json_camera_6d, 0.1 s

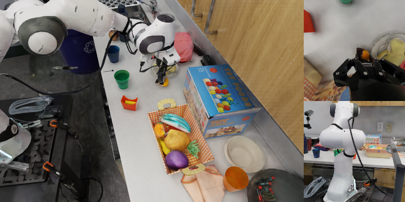R 55 -112 1067, 1 62 78, 22 -77 60, 45. Camera 800, 0 -62 -78
{"arm": {"position": [0.055, -0.112, 1.067], "rotation": [-0.975, -0.169, 0.142, 0.221, -0.766, 0.603], "gripper": 0.045}}

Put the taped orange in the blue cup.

{"arm": {"position": [0.053, -0.124, 1.052], "rotation": [-0.975, -0.176, 0.134, 0.221, -0.765, 0.606], "gripper": 0.005}}
